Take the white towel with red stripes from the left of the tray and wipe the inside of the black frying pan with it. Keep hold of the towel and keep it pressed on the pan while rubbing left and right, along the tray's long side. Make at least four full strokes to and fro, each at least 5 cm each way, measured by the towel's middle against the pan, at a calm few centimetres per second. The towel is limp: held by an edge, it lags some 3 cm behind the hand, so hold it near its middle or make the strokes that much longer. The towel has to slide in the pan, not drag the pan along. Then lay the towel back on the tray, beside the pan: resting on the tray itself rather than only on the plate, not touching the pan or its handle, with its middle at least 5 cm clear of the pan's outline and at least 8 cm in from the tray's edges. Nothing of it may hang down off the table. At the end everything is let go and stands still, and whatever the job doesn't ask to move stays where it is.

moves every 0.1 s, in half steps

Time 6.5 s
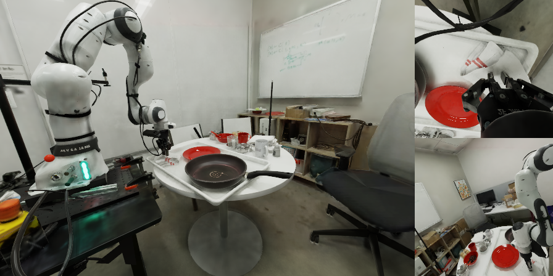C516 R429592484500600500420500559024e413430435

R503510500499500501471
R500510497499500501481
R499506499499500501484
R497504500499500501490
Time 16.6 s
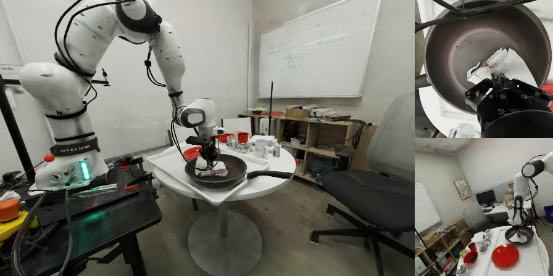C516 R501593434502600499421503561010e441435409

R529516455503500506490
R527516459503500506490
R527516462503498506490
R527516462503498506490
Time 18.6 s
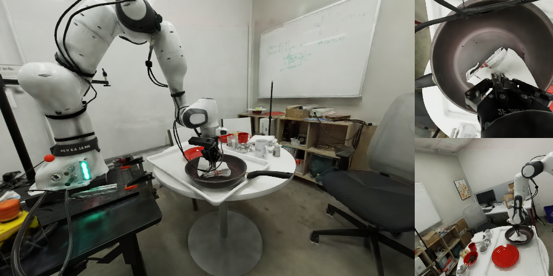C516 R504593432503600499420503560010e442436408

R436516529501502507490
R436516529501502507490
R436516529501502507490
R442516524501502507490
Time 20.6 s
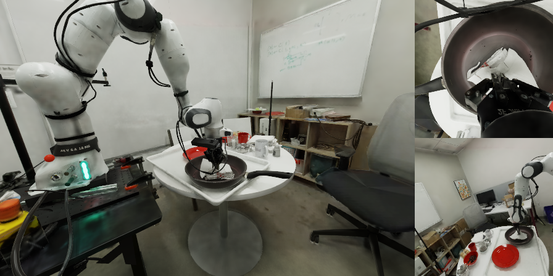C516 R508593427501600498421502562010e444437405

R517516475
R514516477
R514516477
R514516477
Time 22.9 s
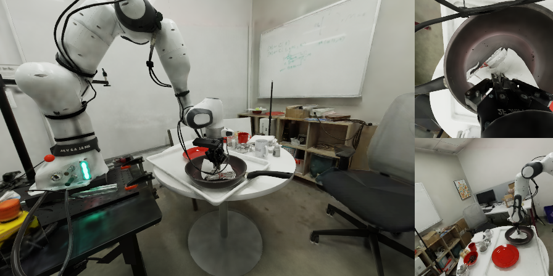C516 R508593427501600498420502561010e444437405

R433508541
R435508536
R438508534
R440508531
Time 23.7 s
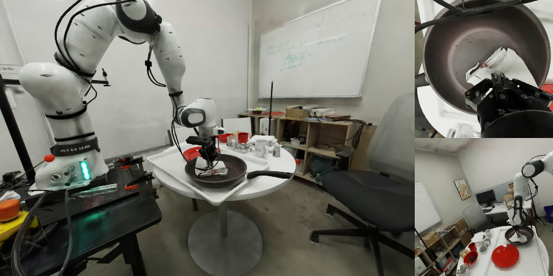C516 R500593436501600499420502560010e441435410

R446508522
R450508518
R469508503
R486508489
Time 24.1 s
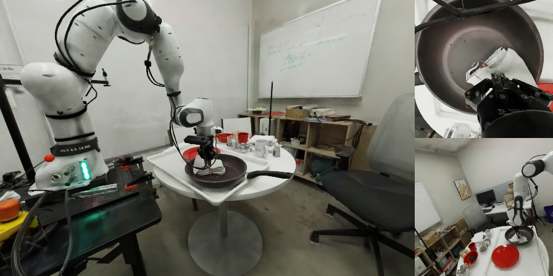C516 R497593438501600499420502560010e440435411

R502508476
R516508465
R527508456
R534508452
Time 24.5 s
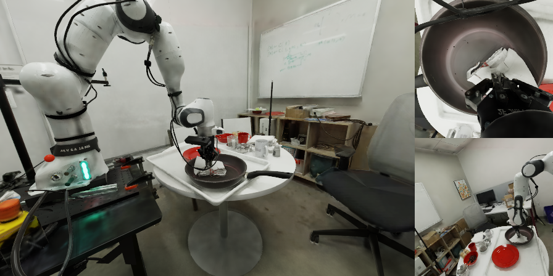C516 R499593436502600499421502561010e441435410

R536508454
R533508456
R531508461
R530508465
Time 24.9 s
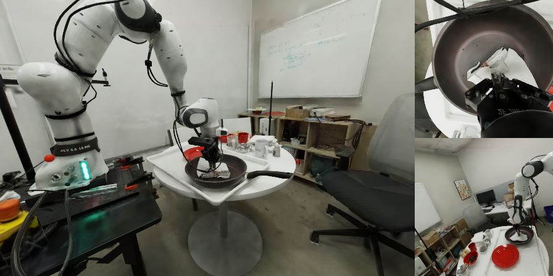C516 R504593430501600499421502562010e442436407

R530508465
R530508465
R530508465
R530508465
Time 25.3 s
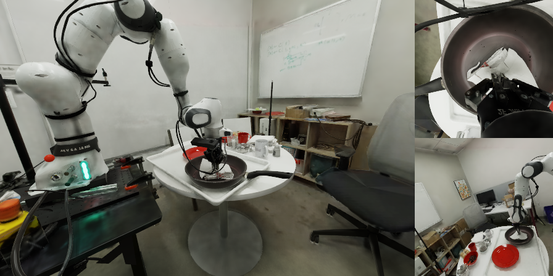C516 R507593426501600498421502562010e444436405

R526508469
R521508476
R503508492
R487508504
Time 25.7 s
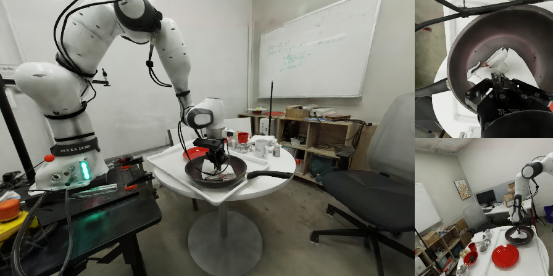C516 R510593424501600498421502562010e445437404

R470508518
R456508529
R447508538
R439508543
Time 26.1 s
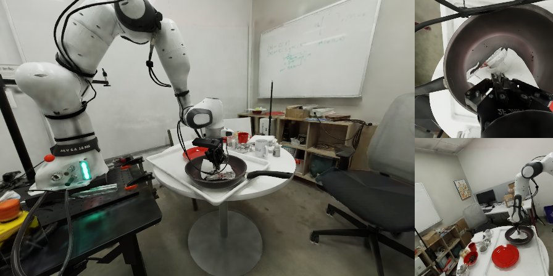C516 R508593427501600498421502561010e444437405

R438508542
R436508538
R440508534
R440508531
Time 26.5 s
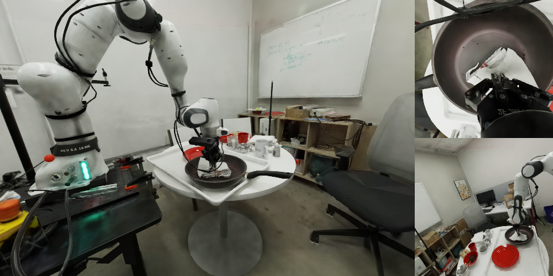C516 R503593432501600499420502560010e442436408

R442508529
R442508529
R442508529
R443508528
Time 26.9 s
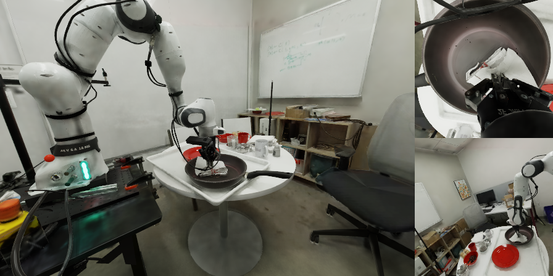C516 R500593436501600499420502560010e441435410

R448508524
R450508518
R469508503
R486508489
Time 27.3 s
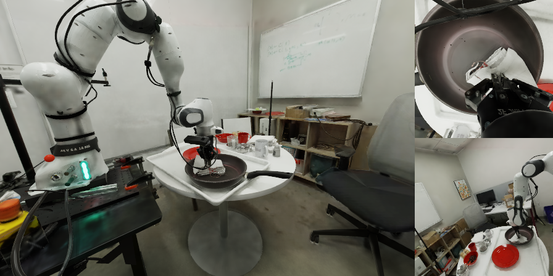C516 R497593438501600499420502560010e440435411

R502508476
R516508465
R527508456
R534508452
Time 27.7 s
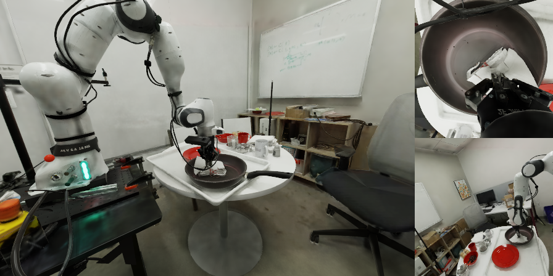C516 R499593436501600499421502561010e441435410

R536508454
R533508456
R531508461
R530508465
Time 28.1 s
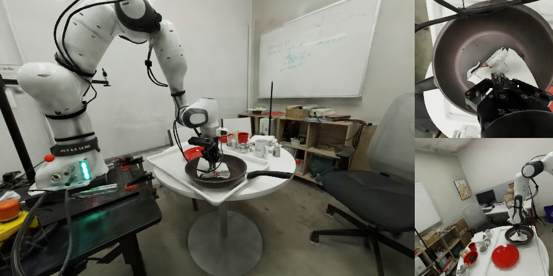C516 R504593430501600499421502562010e442436407

R530508465
R530508465
R530508465
R530508465
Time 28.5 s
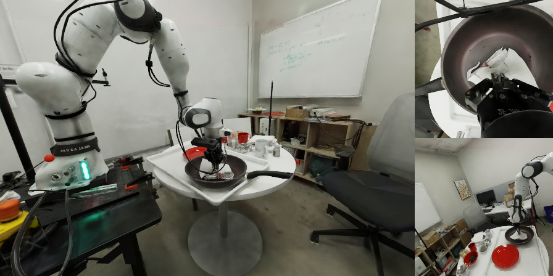C516 R507593426501600498421502562010e444436405

R524508470
R521508476
R504508490
R487508504
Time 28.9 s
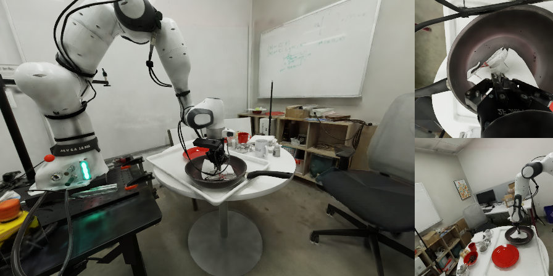C516 R509593424501600498422502562010e445437404

R472508517
R457508528
R449508536
R440508542
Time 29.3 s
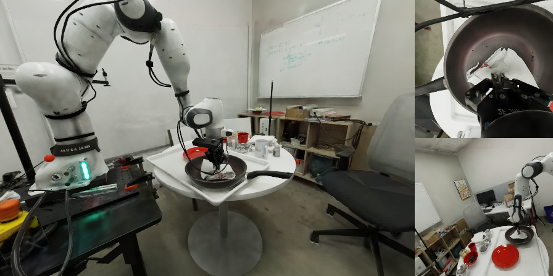C516 R508593426501600498421502561010e444437405

R439508541
R439508538
R440508534
R442508529
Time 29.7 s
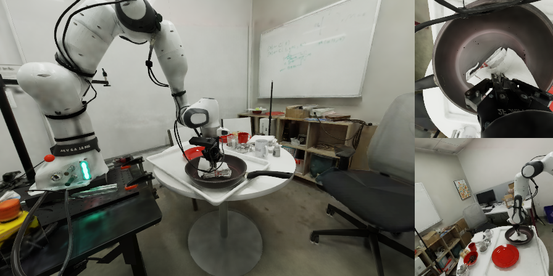C516 R504593432501600499420502560010e442436407

R450508521
R455508520
R460506520
R463506517
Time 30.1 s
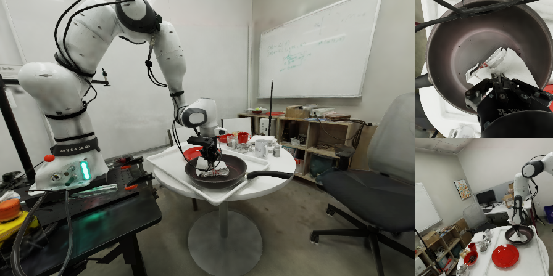C516 R501593434501600499420502560010e441435409

R466502520
R469498522
R473494521
R476488518
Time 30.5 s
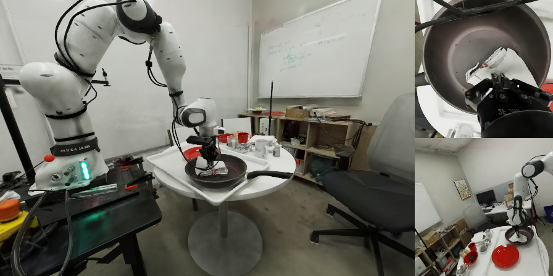C516 R500593436501600499420502560010e441435410

R479488513
R480488508
R482488507
R482488504
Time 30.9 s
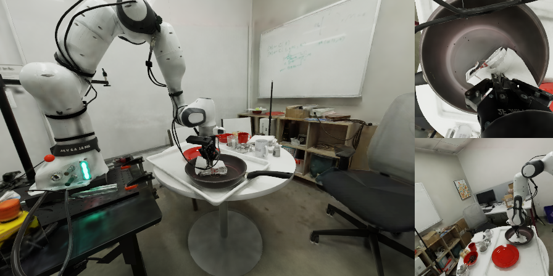C516 R500593437501600499420502560010e441435410

R482488504
R486490503
R493490499
R500492497
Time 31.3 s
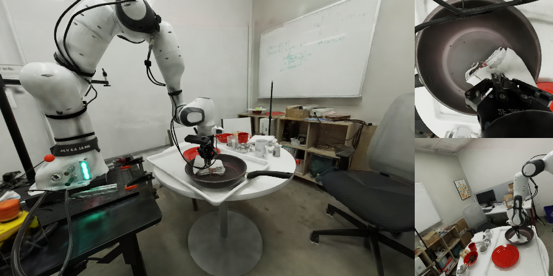C516 R497592438499600499421500561010e440434410

R506492497
R507494496
R509494497
R507496499
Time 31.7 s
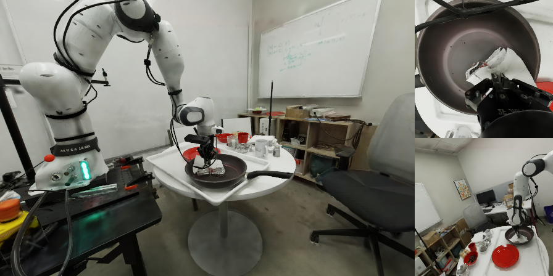C516 R497592438499600499421499561010e440434410

R507498499
R504498499
hold
hold
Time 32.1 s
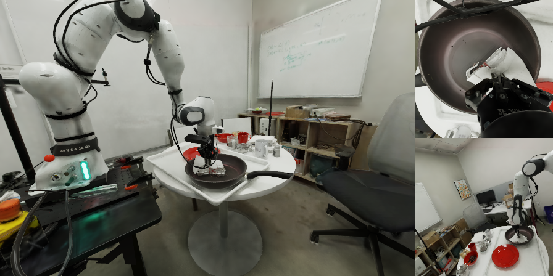C516 R498591438499600500421499561010e440434409

hold
hold
R501470501
R501440501
R500396503
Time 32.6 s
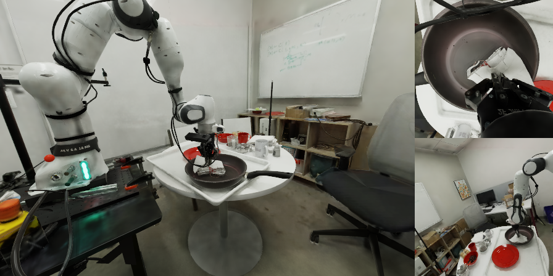C516 R498590438499600500421500561010e439433409

R494362503
R477344508501496499490
R462338515501494499490
R429356531500490500490
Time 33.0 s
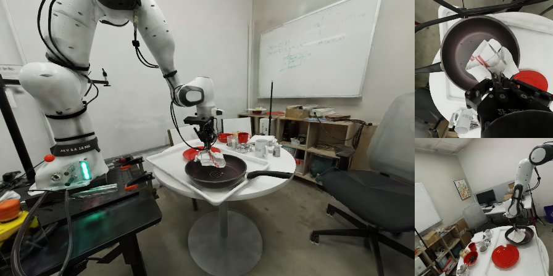C516 R497567441499600500419499559010e426420404

R406378545499486499490
R384416561499484499490
R369446573499482499490
R364472578499484499490
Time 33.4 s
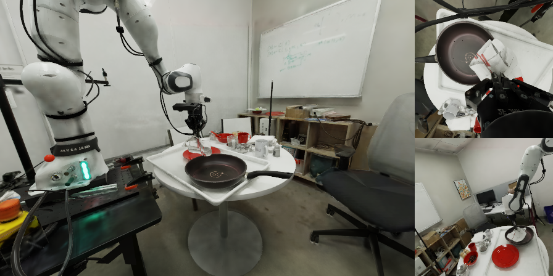C516 R481554450499600500413499550010e411411401

R364486578499484499490
R368492580500484497490
R374494580501484496490
R378498584501484496490
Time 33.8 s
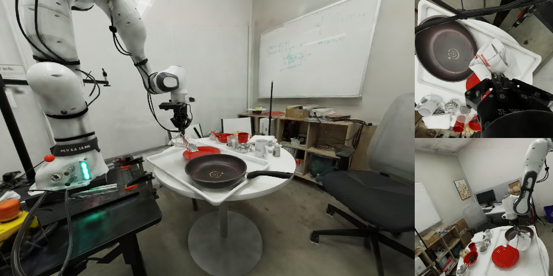C516 R460554462497600499408498540010e403409402

R379504585503486494490
R386526584503486494490
R391546583503488494490
R412580570503490494490
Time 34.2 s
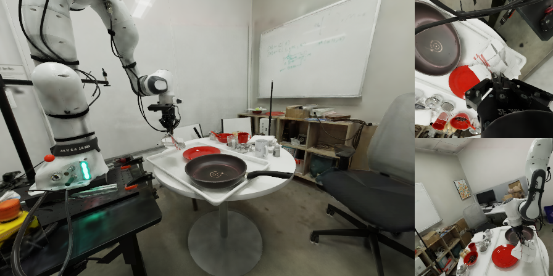C516 R442557474498600499405499531010e400409406

R429612562501492496490
R456630546
R474638537
R497624528
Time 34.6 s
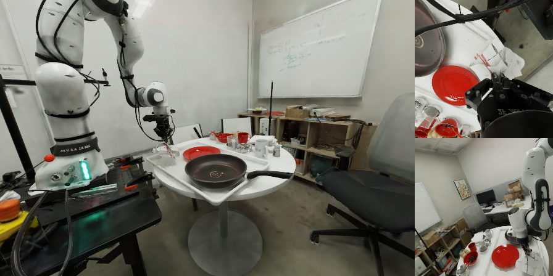C516 R432572478499600498404499527010e407415416

R510610527
R515592527
R514578526504502496490
R511564526503502494490
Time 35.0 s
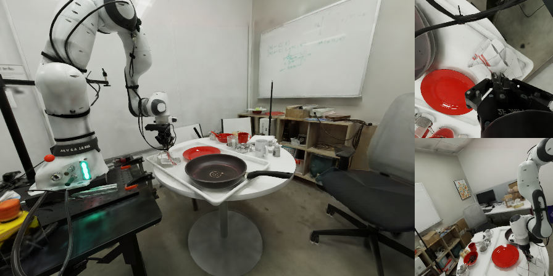C516 R432584479498600499404498527010e413422425

R510554521
R508540520
R508528520
R510520518
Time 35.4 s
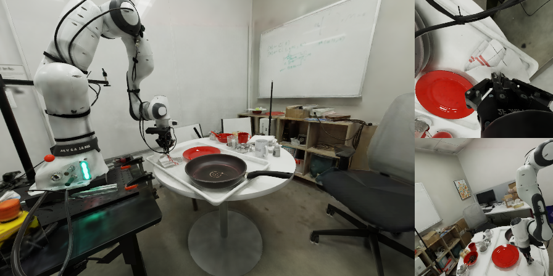C516 R432588479498600498404499527010e414425429

R511516517
R510514516
R506514511
R503510509
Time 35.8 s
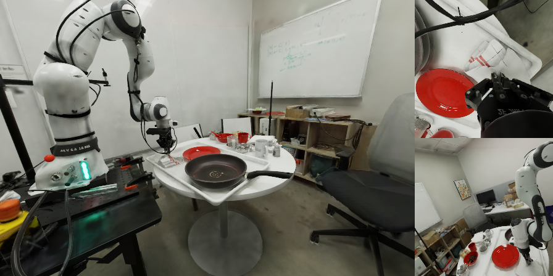C516 R433589481500600499404500528010e414427430

R501506504
hold
hold
hold
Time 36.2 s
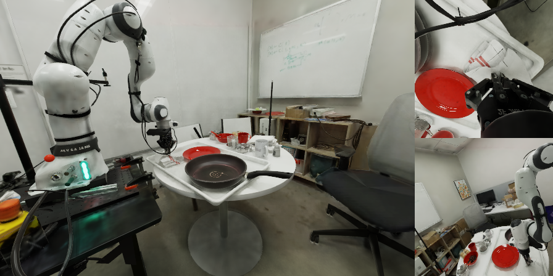C516 R434590481500600500404500528010e415428431

hold
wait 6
R499498499500500500514
R499498499500500500512
R499498499500500500512
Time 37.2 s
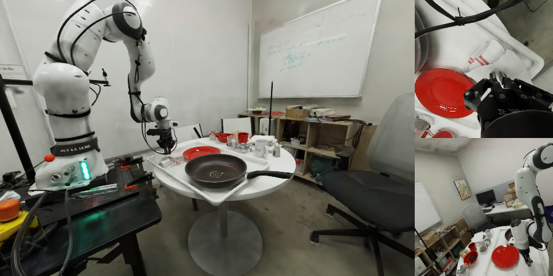C516 R434590481500600500404500528020e415428431

hold
hold
hold
hold
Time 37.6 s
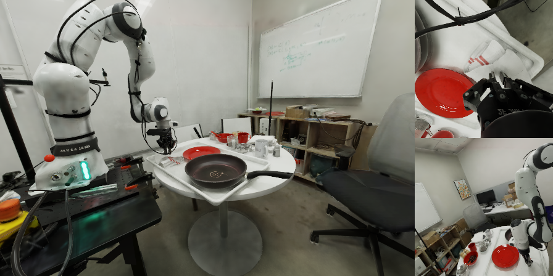C516 R434590481500600500404500528022e415428431

hold
hold
hold
hold
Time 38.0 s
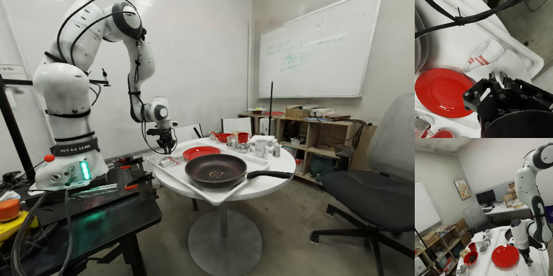C516 R434590481500600500404500528022e415427431

R499496499500500500522
R499494499500500500522
R500476500500500500521
R500460500500500500512
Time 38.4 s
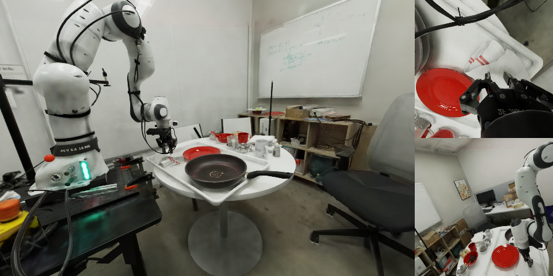C516 R434588481501600500404501528045e414426430

R499426499499500501518
R496400496497500503516
R497376494497500503533
R499362490499500501527
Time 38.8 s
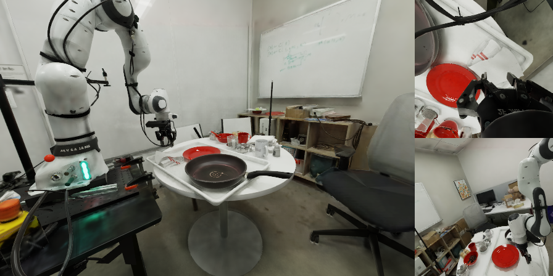C516 R434576483501600500404501529066e410419422

R496362487499498501527
R493368484497498503517
R492410486497498503508
R492448489
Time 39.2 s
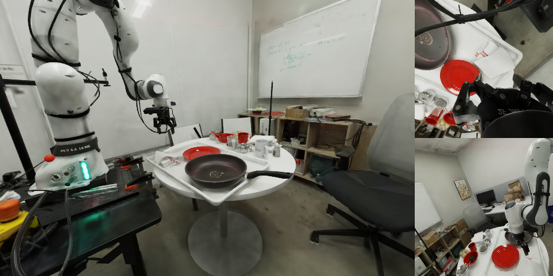C516 R435558482502600500405502530088e400410410

R490480490
R490500493499496507500
R492504497499498507500
R496502501
